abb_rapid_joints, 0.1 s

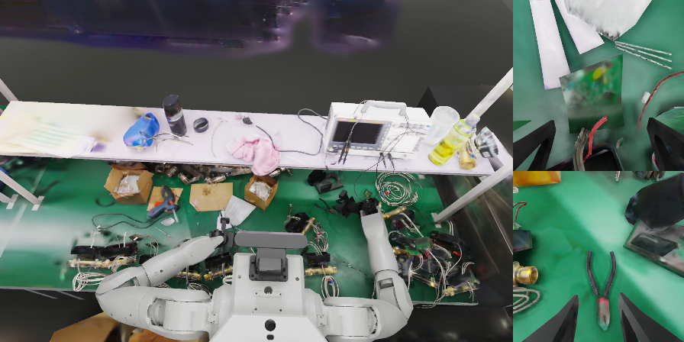R joints -9 -44 12 75 -11 -15 55, 620 -394 105, 46 58 -67, 79 -62 1, 40. L joints 14 55 -55 -116 99 31 -55, 408 184 69, 33 -12 -94, -7 -99 10, 89. Camera -96 46 1502, 55 0 -84, 4 -100 3
T_ROB_R: MoveAbsJ [-9.1,-44.0,11.6,75.0,-11.4,-15.1,54.9], vmax, fine, tool0;
T_ROB_R: g_MoveTo 39.6;
T_ROB_L: MoveAbsJ [13.9,55.3,-55.2,-116.3,99.4,30.6,-55.2], vmax, fine, tool0;
T_ROB_L: g_MoveTo 88.9;

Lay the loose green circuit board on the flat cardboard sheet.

T_ROB_R: g_MoveTo 40.9;
T_ROB_L: MoveAbsJ [14.1,53.1,-56.3,-112.8,97.5,30.0,-55.9], vmax, fine, tool0;
T_ROB_L: g_MoveTo 89.3;
